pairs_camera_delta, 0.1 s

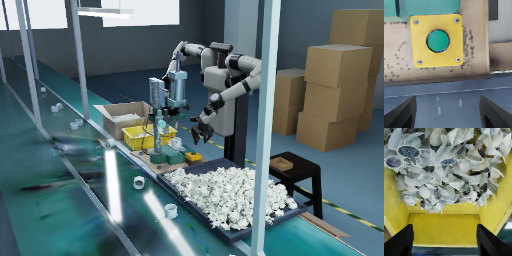R -207 -67 2143, -32 93 15, 49 30 -82, 53. L 45 74 1788, -13 83 54, 88 -16 45, 53. Camera 823, 0 -94 -34

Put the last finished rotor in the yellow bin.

done
